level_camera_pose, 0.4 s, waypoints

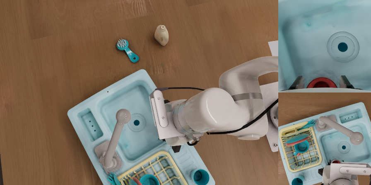R 68 731 66, -27 96 -5, -19 0 98, 43. Camera 832, 0 97 23, 100 0 0
R517683266473596495481500598043

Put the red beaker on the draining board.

R515666265474597495481500598000
